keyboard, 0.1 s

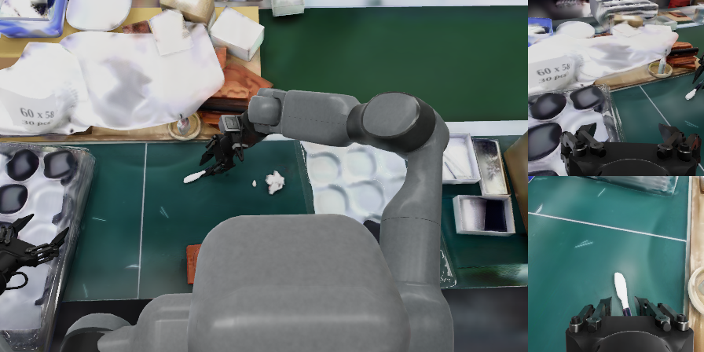R -146 1203 447, -55 82 -16, -29 -1 96, 34. L -469 1068 268, 30 56 77, 94 -2 -35, 89. Camera 1239, 1 94 34, 100 -1 0

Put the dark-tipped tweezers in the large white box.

-
